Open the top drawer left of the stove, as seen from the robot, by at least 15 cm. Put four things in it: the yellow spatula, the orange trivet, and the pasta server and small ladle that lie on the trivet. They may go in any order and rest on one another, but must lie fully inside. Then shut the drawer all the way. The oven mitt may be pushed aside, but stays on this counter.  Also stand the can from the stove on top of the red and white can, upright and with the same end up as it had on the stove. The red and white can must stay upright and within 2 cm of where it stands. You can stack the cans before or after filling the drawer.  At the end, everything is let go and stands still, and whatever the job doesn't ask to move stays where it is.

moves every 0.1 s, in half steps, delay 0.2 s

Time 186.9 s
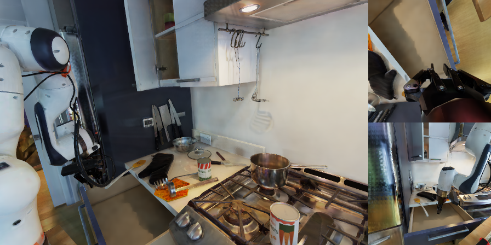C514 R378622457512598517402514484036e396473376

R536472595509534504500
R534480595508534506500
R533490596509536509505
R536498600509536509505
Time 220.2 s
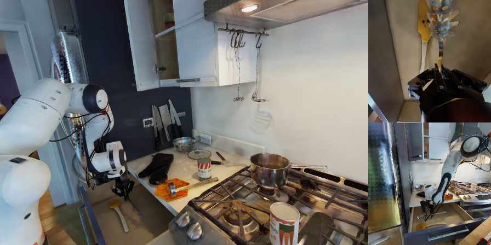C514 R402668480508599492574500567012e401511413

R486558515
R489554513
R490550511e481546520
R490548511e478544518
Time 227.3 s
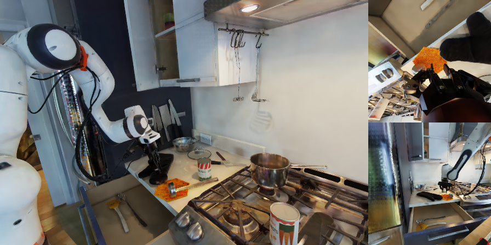C514 R462614458526597503494499600039e408475376

R581496489503470490500
R583496489502470492500
R580498490502474492500
R559500498503480495500
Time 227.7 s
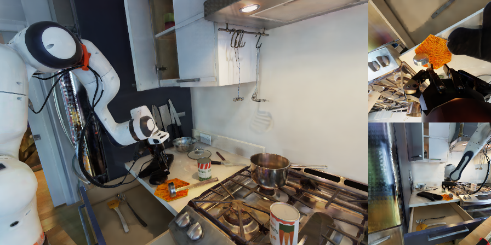C514 R472613454528596506481500598039e411475374

R550504502503484495500
R543506508504486495500
R542508509504486495500
R542508509504488495500
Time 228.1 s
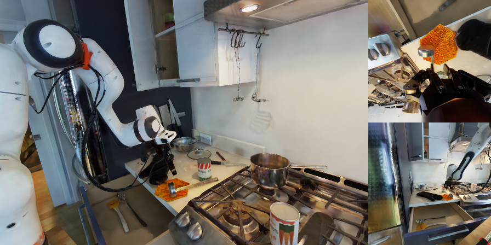C514 R479612451529595508473500596039e413475373

R540508509504488495500
R538508510504490495500
R535506510504490497500
R535506510502490496500
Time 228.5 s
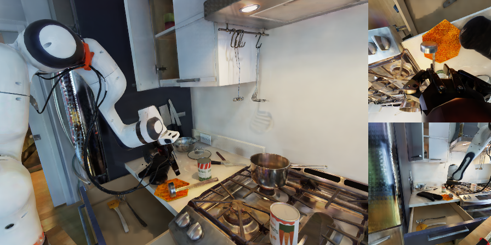C514 R483612450529595510468500595039e415476373

R532506511504492497500
R525506517504494497500
R522508519505496498500
R518508522
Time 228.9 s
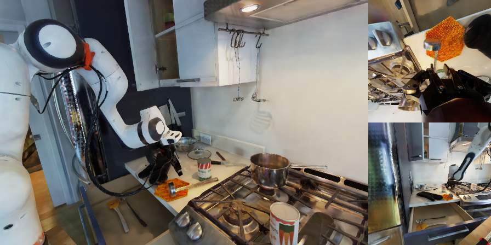C514 R485612448530595510465501594039e416476372

R516508521
R516508521
R516506521
R515506519
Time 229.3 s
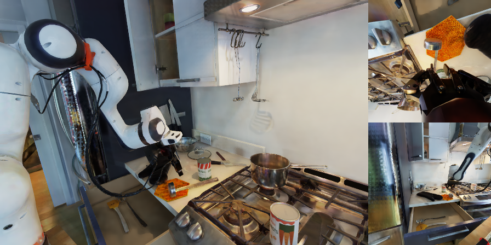C514 R485612449530595511464501593039e416476373

R515504514
R511504510
R505502504
hold
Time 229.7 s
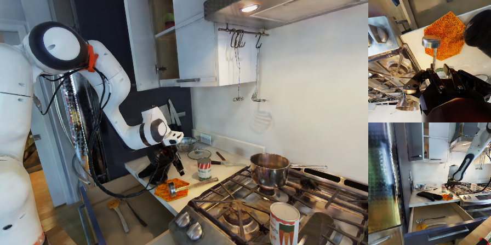C514 R487613451530595512464499593039e417477374

hold
R498496499
R499496497
R499496497
R499496497
R497496496
R497496496
R497496496
R497496496
R497496496
R497496496
R497498496
R497498496
R497500496
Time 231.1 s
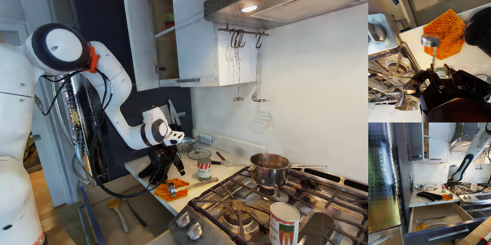C514 R488613451530594513463499593039e418477374

R497500496
R497500496
hold
hold
hold
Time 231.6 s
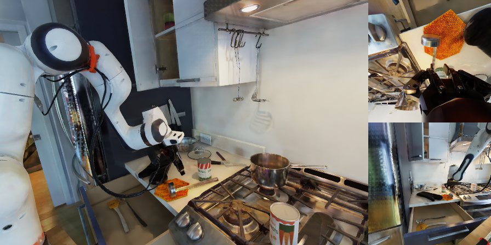C514 R487613451530594513463499593039e418477374

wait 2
R504528500495502511500
R511556501491504522500
R515580505488504530500
R522590515489502532500
R523590520492500530500
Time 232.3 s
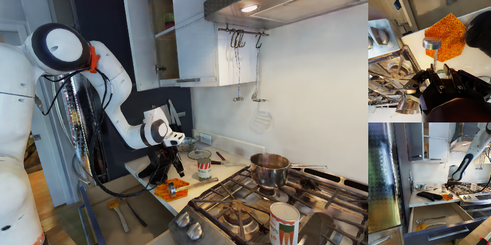C514 R487616449524597508465501594039e420479374

R519582525496498522500
R516572526498498517500
R511562523498498513500
R507548521500500509500
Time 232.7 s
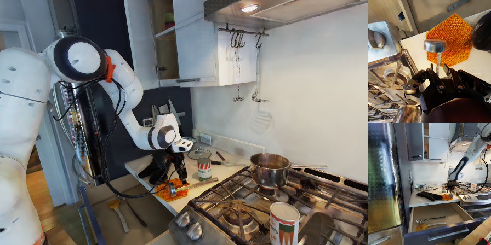C514 R489626449514599504466501594039e427484377

R506540519501500507500
R505536518501500507500
R506536516
R506536516
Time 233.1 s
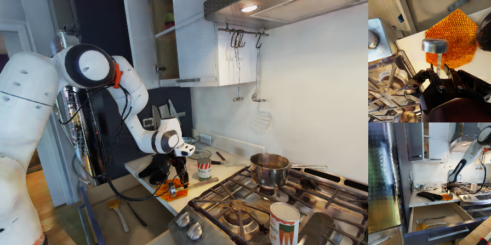C514 R489631449512599503466501594039e431488380

R506538516
R506534516
R506528516
R507524517
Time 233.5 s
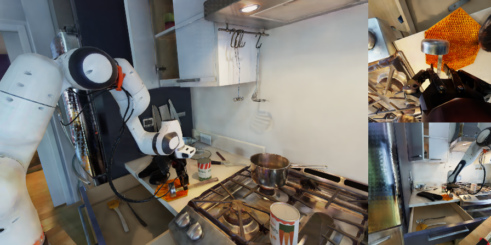C514 R489633449511599502466501594039e432489380

R507520517
R507518517
R506518514
R505518513
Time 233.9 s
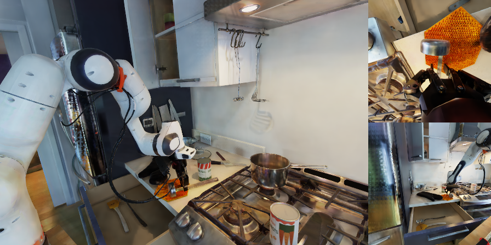C514 R489634450511599502466501594039e432490381

R504514511504498502462
R503508508503498499462
R500500504503500499464
R504502497501500498474
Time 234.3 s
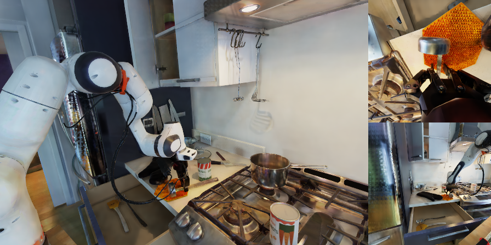C514 R489636452509600504465500594026e433491382

R504502493500500500484
R503502495500500500488
R503502495500500500488
R503502495500500500488
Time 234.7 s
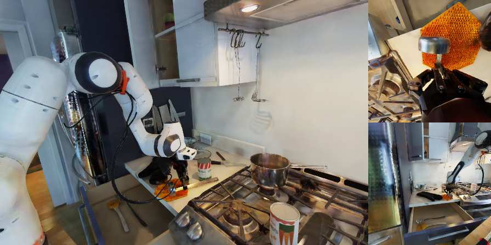C514 R489636452509599504465500594013e433491382

R503502495
R503502495
R503502495
R503502495
R503502495
R503502495
R503502495
R502502496
R502502496
R502502496
R500502496
R500502496
R498472495
R495442493
R466420488500506500490
R432398484498512499490
R396406480497518501490
R375422477496522500490
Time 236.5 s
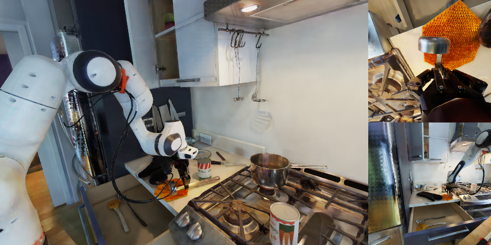C514 R490631451510599506466498594013e431489380

R368440473496526500490
R392456474496522500490
R399460475496522498490
R402462477496524498490
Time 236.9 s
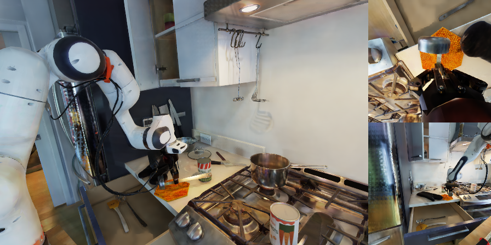C514 R475625450509600504475498597013e423482377

R397460479497526496490
R416462481498522495490
R413462486498524495490
R411464490498526495490
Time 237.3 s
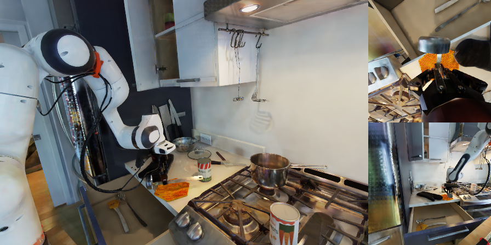C514 R462624449508600502485499599013e417478375

R403466493498528495490
R421468493499522493490
R419470496499522493490
R416472499499524493490
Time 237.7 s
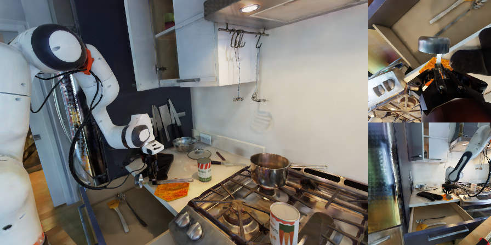C514 R450623449508600501496499600013e412475375

R407474503499528493490
R423476502498524495490
R421478506498524495490
R421478511496526494490
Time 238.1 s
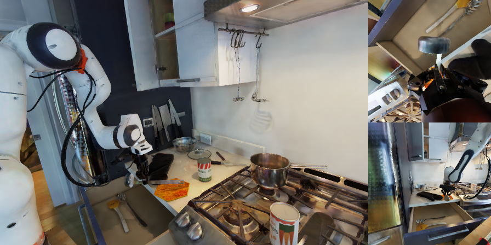C514 R438623451508600501507499600013e408474375

R410480516496530494490
R425480512496524494490
R424482519496524494490
R425484521496526494490
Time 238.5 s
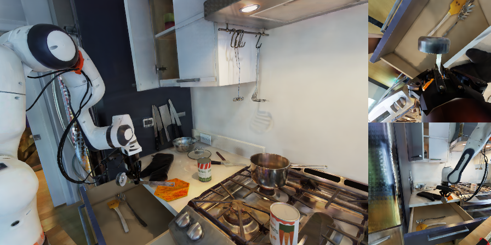C514 R427624454507600500518499598013e405474376

R417486528497530492490
R432488525497524492490
R428492529496524494490
R424496532496526494490
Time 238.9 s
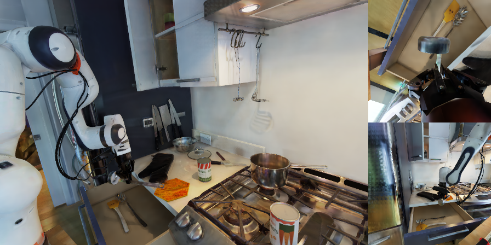C514 R416623457508600499530499595013e401475378

R417498537496530494490
R431496531496524494490
R429498532496524494490
R425498535496526494490
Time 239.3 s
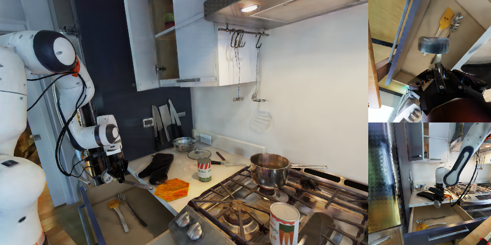C514 R405625461507600498541499591013e399476381

R416498539496530494490
R429496532496524494490
R426502533496526494490
R423508534496528494490
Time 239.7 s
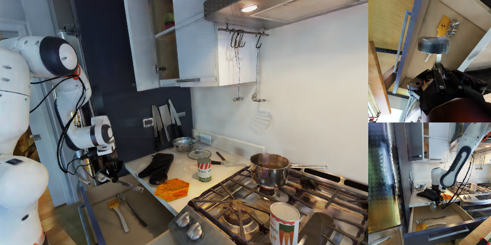C514 R394626466507600496551500586013e397478385

R417512537496530494490
R431508531496524494490
R439526530496522494490
R448544528498522495490
